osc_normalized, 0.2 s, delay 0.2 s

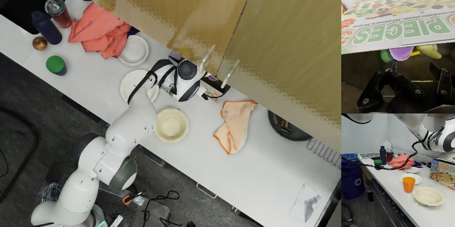R 829 -277 114, 50 -21 -84, 38 93 0, 77. Camera 295 -286 1460, 19 7 -98, 36 -93 0

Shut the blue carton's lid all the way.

[-0.047, 0.041, 0.198, 0.000, -0.224, 0.036, 0.18]
